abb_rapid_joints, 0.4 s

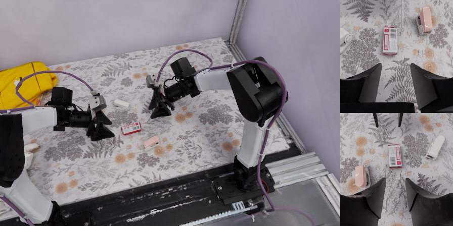R joints 18 102 58 -12 -60 -51, 318 -58 94, 0 91 -42, 100 -1 -1, 40. L joints -13 100 52 -16 60 53, 301 104 68, 3 -88 -48, -99 -8 10, 56. Camera -194 5 795, 56 -15 -81, -25 -97 0
T_ROB_R: MoveAbsJ [18.3,102.3,58.3,-12.0,-59.6,-50.9], vmax, fine, tool0;
T_ROB_R: g_MoveTo 39.8;
T_ROB_L: MoveAbsJ [-13.4,100.4,52.4,-15.8,59.9,52.7], vmax, fine, tool0;
T_ROB_L: g_MoveTo 56.1;

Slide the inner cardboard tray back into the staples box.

T_ROB_R: MoveAbsJ [18.3,102.5,57.8,-11.9,-59.3,-50.8], vmax, fine, tool0;
T_ROB_R: g_MoveTo 40.2;
T_ROB_L: MoveAbsJ [-12.3,99.6,54.7,-15.2,62.8,54.3], vmax, fine, tool0;
T_ROB_L: g_MoveTo 56.5;
